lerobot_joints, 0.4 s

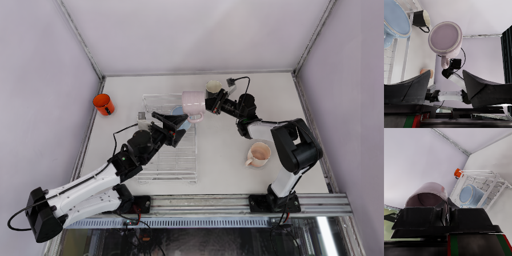R joints 23 99 46 57 -36 65, 364 -13 238, 51 86 6, 43 -19 -88, 5. L joints -50 49 31 10 -18 -87, 234 56 283, 84 -52 -13, 6 -15 99, 88. Camera -180 -4 953, 51 3 -86, 0 -100 -4
{"right_j1.pos": 23.2, "right_j2.pos": 98.9, "right_j3.pos": 46.2, "right_j4.pos": 56.8, "right_j5.pos": -36.1, "right_j6.pos": 65.0, "right_grip.pos": 5, "left_j1.pos": -50.3, "left_j2.pos": 49.5, "left_j3.pos": 31.3, "left_j4.pos": 9.9, "left_j5.pos": -18.2, "left_j6.pos": -86.7, "left_grip.pos": 100}

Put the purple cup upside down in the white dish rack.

{"right_j1.pos": 23.9, "right_j2.pos": 98.7, "right_j3.pos": 45.7, "right_j4.pos": 65.7, "right_j5.pos": -33.3, "right_j6.pos": 69.3, "right_grip.pos": 0, "left_j1.pos": -50.1, "left_j2.pos": 54.2, "left_j3.pos": 31.3, "left_j4.pos": 21.0, "left_j5.pos": -17.7, "left_j6.pos": -89.9, "left_grip.pos": 100}
